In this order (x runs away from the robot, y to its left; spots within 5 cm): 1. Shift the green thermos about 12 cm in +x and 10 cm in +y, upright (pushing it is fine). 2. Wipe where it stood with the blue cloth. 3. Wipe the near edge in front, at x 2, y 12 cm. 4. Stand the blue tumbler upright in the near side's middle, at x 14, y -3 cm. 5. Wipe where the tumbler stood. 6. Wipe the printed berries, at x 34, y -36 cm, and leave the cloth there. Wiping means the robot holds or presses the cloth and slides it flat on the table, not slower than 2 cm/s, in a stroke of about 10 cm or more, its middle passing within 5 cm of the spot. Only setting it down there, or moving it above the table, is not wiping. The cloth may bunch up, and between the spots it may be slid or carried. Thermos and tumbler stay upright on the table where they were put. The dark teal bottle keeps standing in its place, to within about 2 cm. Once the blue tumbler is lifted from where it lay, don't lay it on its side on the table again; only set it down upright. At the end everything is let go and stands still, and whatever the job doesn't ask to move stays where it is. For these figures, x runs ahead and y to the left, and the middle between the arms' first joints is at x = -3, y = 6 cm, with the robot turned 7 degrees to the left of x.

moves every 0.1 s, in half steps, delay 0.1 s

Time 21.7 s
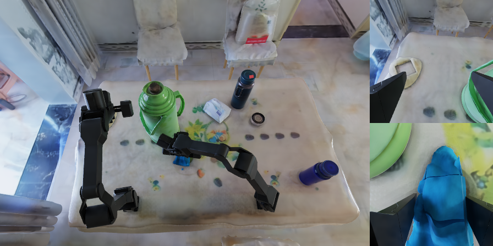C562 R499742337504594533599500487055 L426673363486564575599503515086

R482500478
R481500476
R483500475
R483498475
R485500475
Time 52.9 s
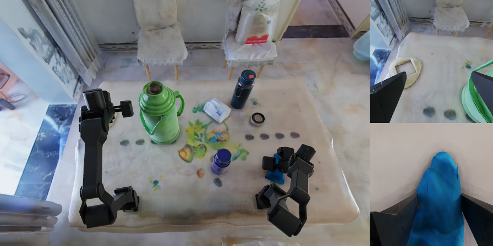C562 R616742316506593536598501482052 L426673363486564575599503515086

R518504483
R526502481498506500500
R526502481498506500500
R524504481498506500500
R524502481498506499500
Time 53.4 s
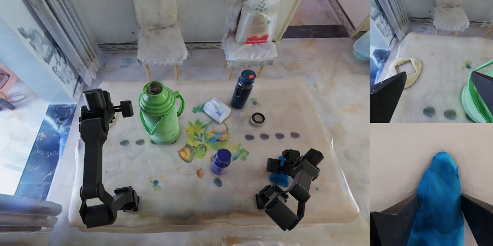C562 R622742313507593536597501478052 L426673363486564575599503515086

R524504481498506499500
R526502481498506499500
R515504486
R517502487498504500500
R521502484498504500500
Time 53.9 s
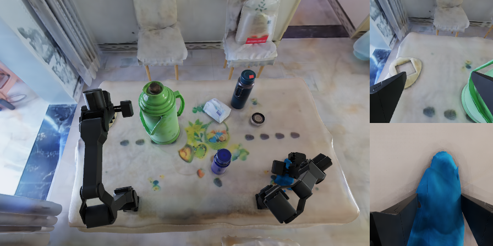C562 R627742310509593535597501474052 L426673363486564575599503515086

R526502481498506500500
R524504481498506500500
R524502481498506500500
R524502481498506500500
R526502481498506499500
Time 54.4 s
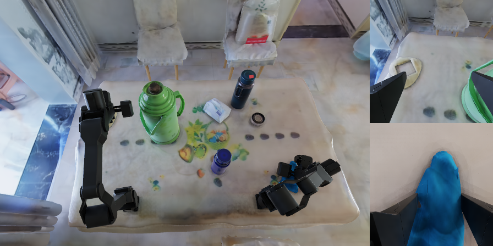C562 R633742306510593535595501469052 L426673363486564575599503515086

R525502483
R528502487498506500500
R530502494498506500500
R531502498498506500500
R530502496500506500500
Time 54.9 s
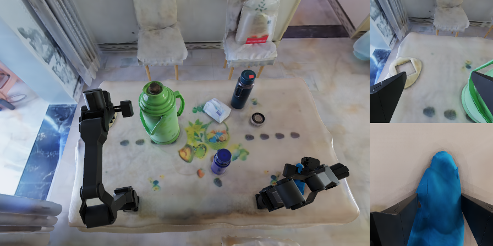C562 R640742304511593534594501465052 L426673363486564575599503515086

R530502496500508500500
R530502496498508500500
R531500498498506500500
R530500496498506499500
R526502506
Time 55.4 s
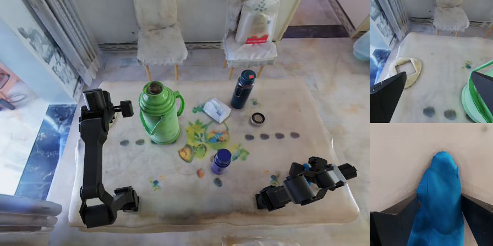C562 R647742304513593533592501460052 L426673363486564575599503515086

R522502515
R520500522
R520500522500502502500
R520502522
R520500522
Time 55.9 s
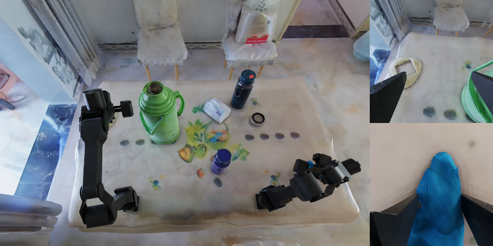C562 R653742309514594532591501459052 L426673363486564575599503515086

R520500522500502500500
R520500520
R512500524
R505500528
R502502531
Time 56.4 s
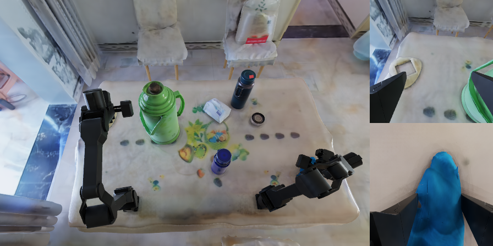C562 R656742314514594532591501458052 L426673363486564575599503515086

R504502530
R504502530500498500500
R501502529
R501500529
R501500529
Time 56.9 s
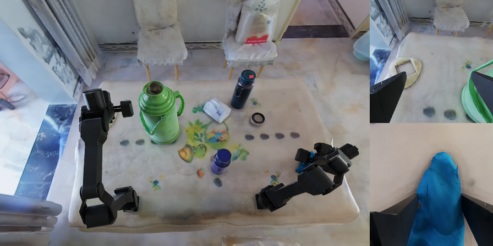C562 R657742322514594532591500459052 L426673363486564575599503515086

R499502529500498500500
R497502530
R493500529
R493500529
R495502528
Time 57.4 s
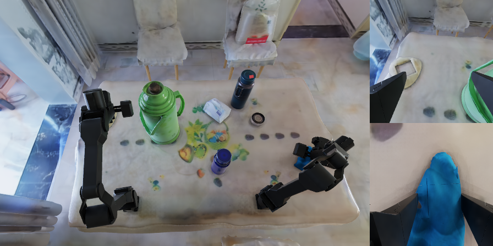C562 R656742329514594532591500459052 L426673363486564575599503515086

R495502528500498502500
R495500528
R495500528
R491502529
R491502529500498500500
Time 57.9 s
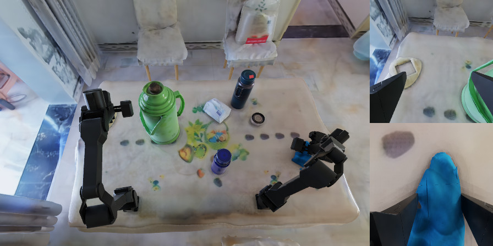C562 R655742336513594532592501460052 L426673363486564575599503515086

R489502528
R489500528
R489500528
R491500527
R491502527500498500500
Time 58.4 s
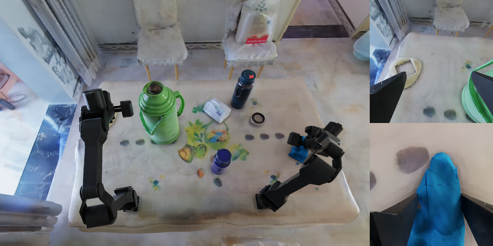C562 R653742343513594532592501461051 L426673363486564575599503515086

R489500528
R484500525
R479502522
R476502519500498502500
R476502519
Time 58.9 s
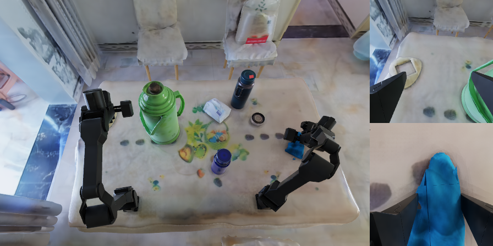C562 R649742349513594533593500462051 L426673363486564575599503515086

R476504519
R476502519
R478502518
R476502521498498500500
R473502517
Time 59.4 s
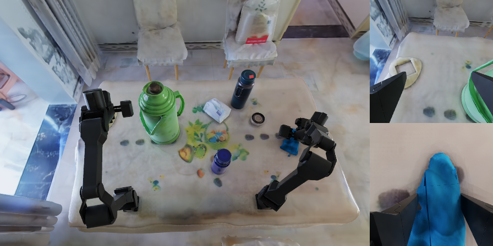C562 R644742354512594533593501463051 L426673363486564575599503515086

R473500515
R472502511500498500500
R472502511
R472502511
R472502511
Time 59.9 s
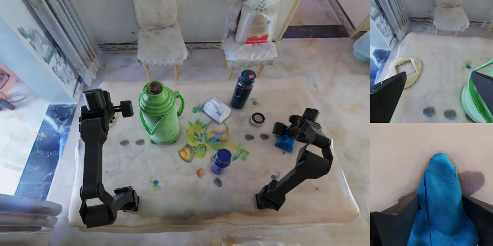C562 R637742358512594533594500465051 L426673363486564575599503515086

R472502511
R472502513500498502500
R474504511
R477502508
R486490503498500500512
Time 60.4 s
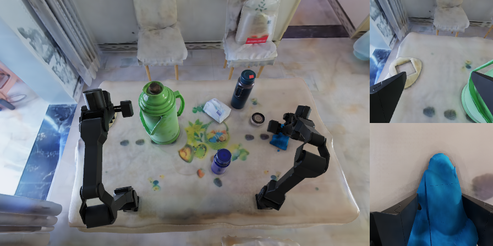C562 R631742361511594533594501465051 L426673363486564575599503515086

R496478499498500500512
R500470498500500500507
R500468500
R500470500500500500523
R502468500500500500523
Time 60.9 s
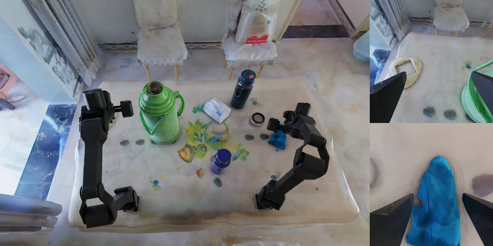C562 R630736361511594532594501466075 L426673363486564575599503515086

R500468502500500500512
R500468500
R500468500
R500470500
R500468500
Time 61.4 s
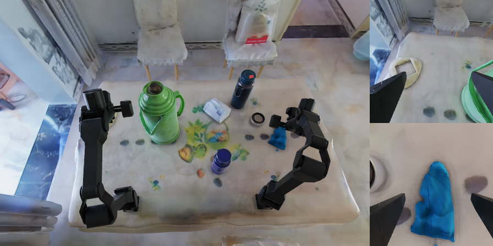C562 R630728361511594532594501465086 L426673363486564575599503515086

R500470500
R500482500
R500492500
hold
hold
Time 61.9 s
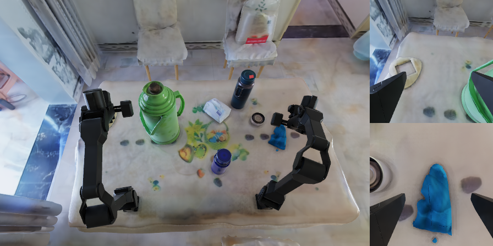C562 R630725361511594532594501465086 L426673363486564575599503515086

hold
hold
hold
hold
hold
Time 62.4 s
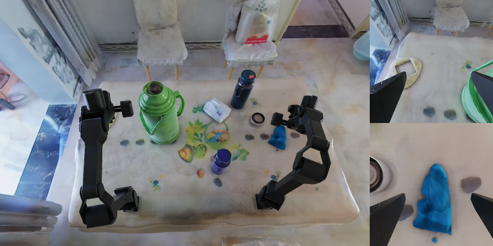C562 R630724361511594532594501465086 L426673363486564575599503515086

hold
hold
hold
hold
hold
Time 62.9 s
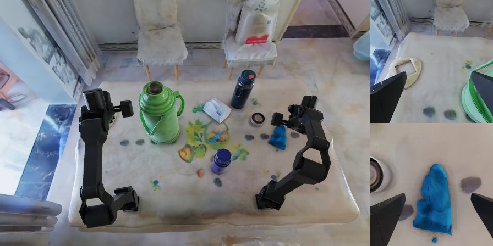C562 R630724361511594532594501465086 L426673363486564575599503515086

done
